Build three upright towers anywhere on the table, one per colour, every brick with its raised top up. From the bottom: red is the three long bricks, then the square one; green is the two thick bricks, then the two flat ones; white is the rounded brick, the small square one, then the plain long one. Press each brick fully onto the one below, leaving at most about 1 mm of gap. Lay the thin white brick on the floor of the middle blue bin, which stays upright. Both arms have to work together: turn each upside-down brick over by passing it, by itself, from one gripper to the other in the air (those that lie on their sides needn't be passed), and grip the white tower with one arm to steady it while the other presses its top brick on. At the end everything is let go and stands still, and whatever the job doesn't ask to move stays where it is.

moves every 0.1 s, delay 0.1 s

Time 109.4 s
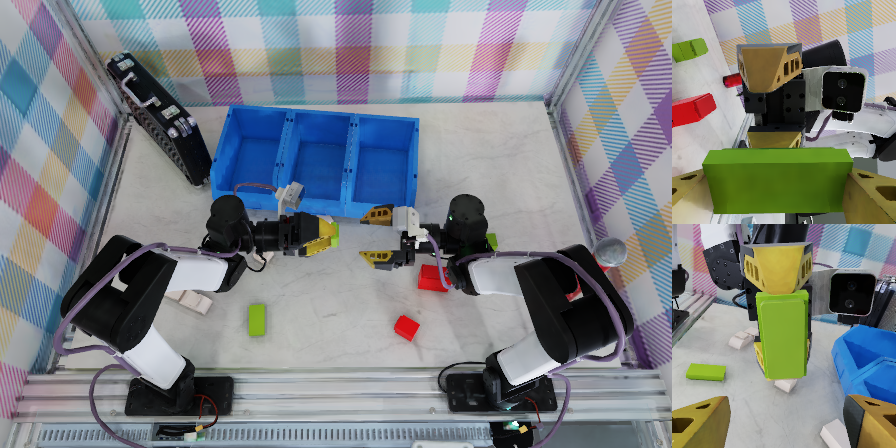C560 R505692352400503506505478597059 L494689351600500501501403476063

R486489501504495503500 L500498501
R486490501504495503500 L500498501
R486491502504496503500 L500498501
R488492504503497503500 L500498501
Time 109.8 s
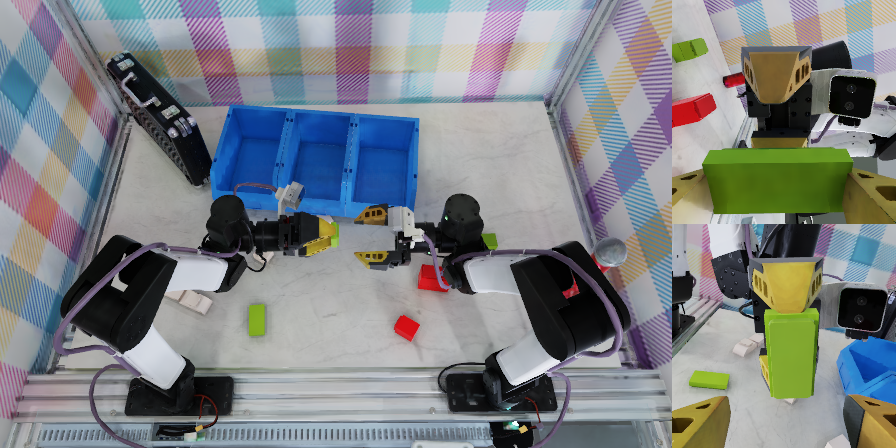C560 R502690350400502502501476597059 L494689351600500501501403476063

R491493505503498502500 L501498500
R494492506503498502500 L501498500
R495492506503499502500 L501498500
R495493506503499502500 L501498500
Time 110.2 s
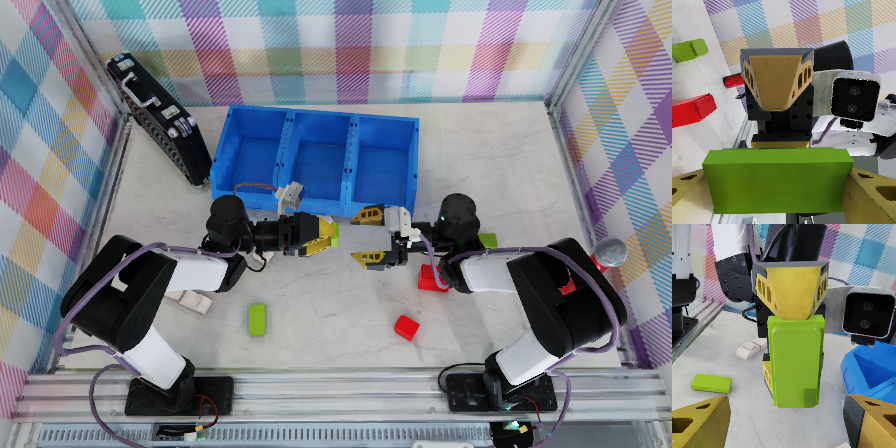C560 R501690350400501500500476597059 L494689351600500501501403476063

R495494505503499502500 L500498500
R496495504503499502500 L500498501
R497497502
R499498501
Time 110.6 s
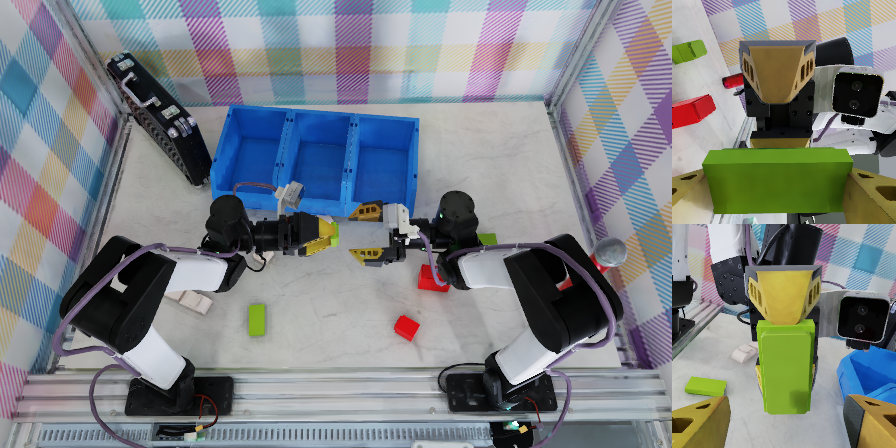C560 R500689352400500500500474597059 L494688351600500501500403475063

hold
hold
hold
hold
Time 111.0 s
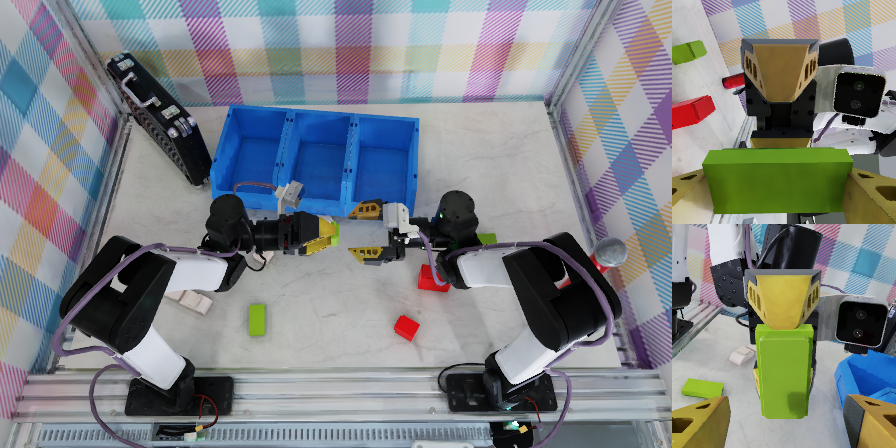C560 R499688352400499500500473596059 L494688352600500501500403475063

hold
R494501500
R490501499
R488501499
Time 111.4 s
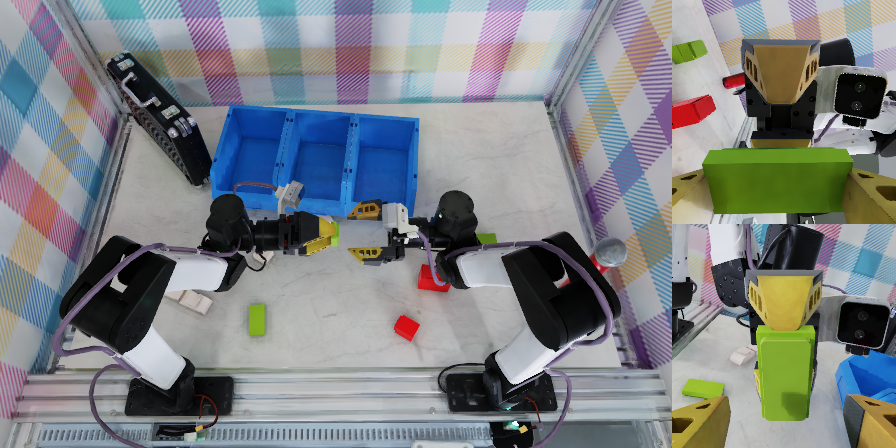C560 R499688351400499499499473596059 L494688352600500501501403475063

R493501502
R494501505499503500500
R494501505499504500500
R491501504499503500500
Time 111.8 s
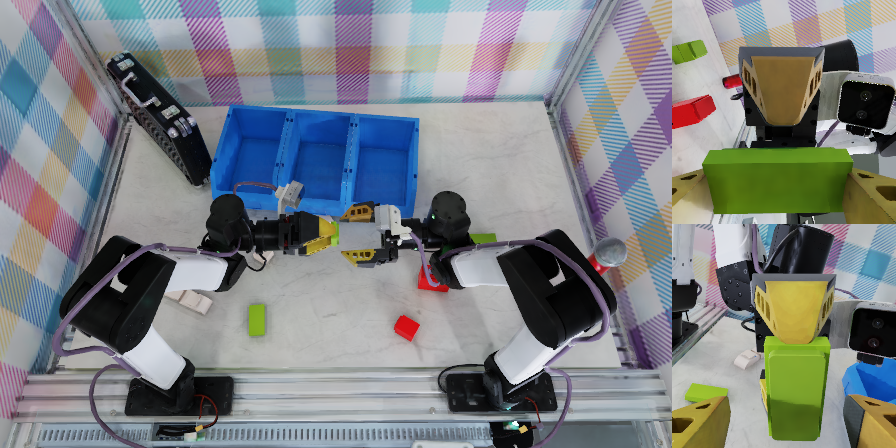C560 R496689350400499497497474596059 L494688352600500501501403475063

R491500504499503500500
R493500505500503500500
R497500505500504500500
R499501505499503500500
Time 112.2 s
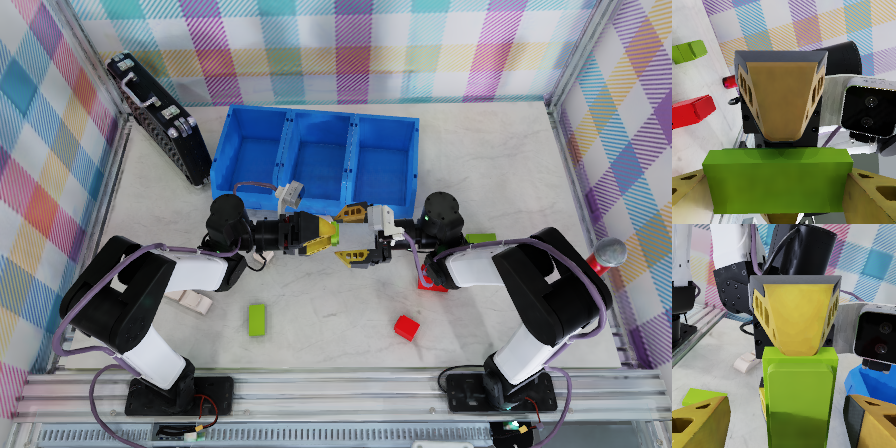C560 R493689350400499497498474597059 L494688352600500501501403475063

R500501504499503500500
R500501504
R500500504
R500500503
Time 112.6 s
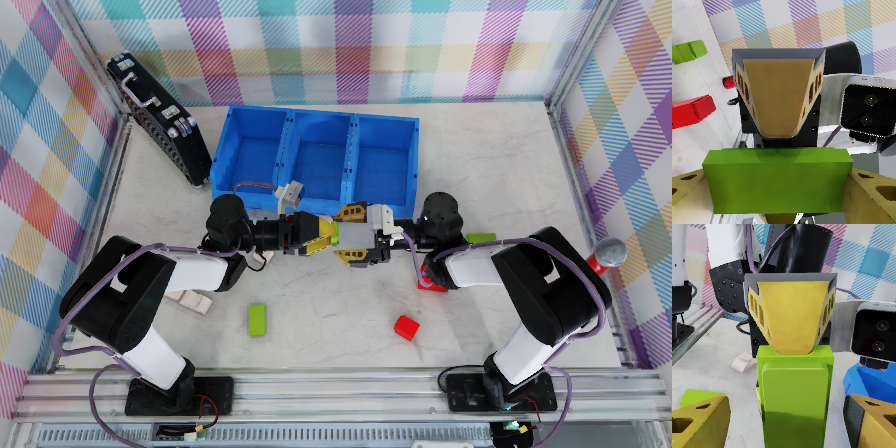C560 R493689351400499499499475597059 L494688352600500501501403475063

hold
hold
hold
hold
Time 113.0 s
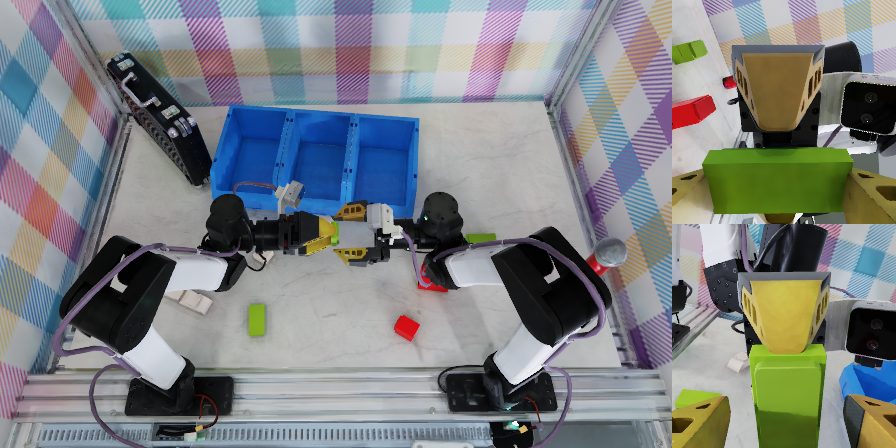C560 R493689352400499500500475597059 L494688352600500501501403475063

hold
R500500499500500500460
R500500499500500500460
R500500499500500500460
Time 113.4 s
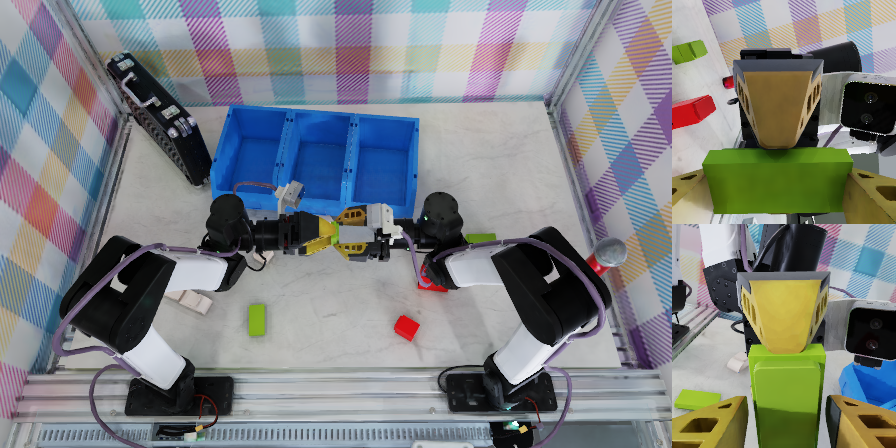C560 R493689352400499500500475597036 L494688352600500501501403475063

R500500499500500500471
R500500499500500500471
R500500499500500500471
L500500500500500500524
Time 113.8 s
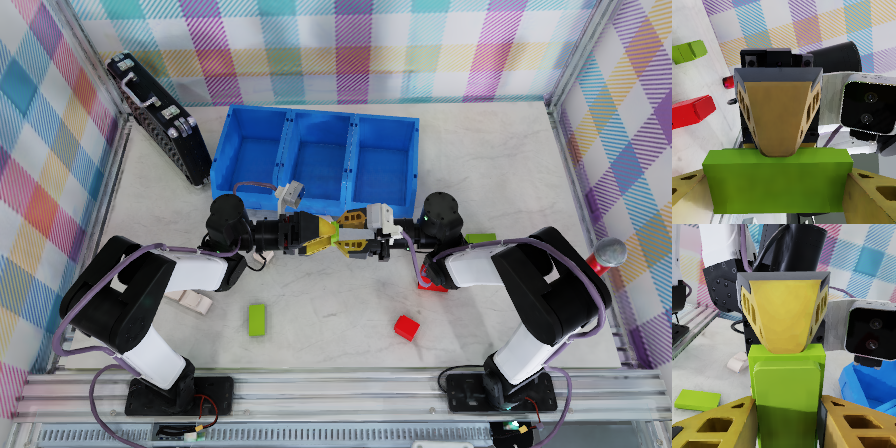C560 R493689352400499500500475597030 L494688352600500501501403475063

L501500499500500500524
L500500500500500500521
hold
hold
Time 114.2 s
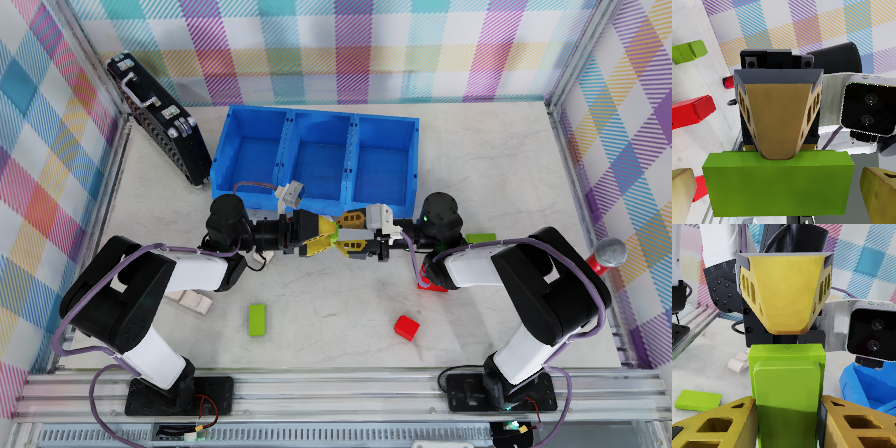C560 R493689351400499500500475597030 L494688352600500501501403475085

hold
R510501500500500499490 L492500499
R519502500500500498490 L484501499
R530506501500500492490 L474504497498497504500
R539510500499500487490 L468509492496495507500
R541516499497499480490 L467518487492492512500
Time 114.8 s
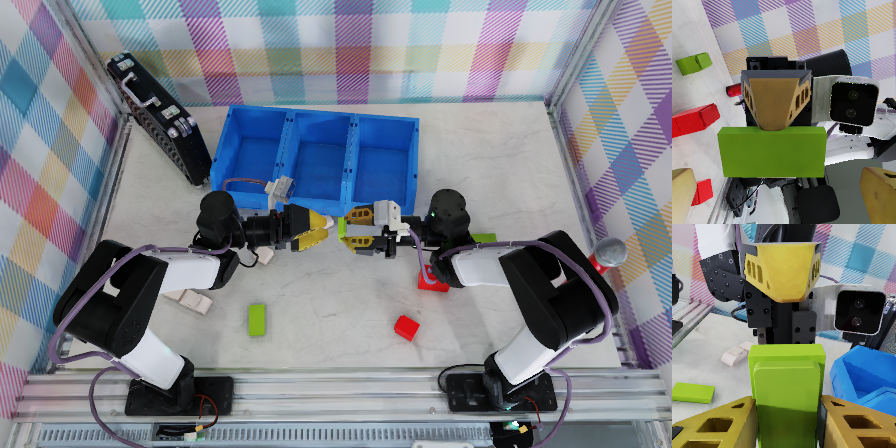C560 R498688354400502504504473596030 L488686354600501506502404473085

R540523498494497475490 L469527487488489516500
R540528498491497472490 L471536488484486519500
R545532496489498469490 L470543490482483521500
R551532493488498467490 L468548491481481522495
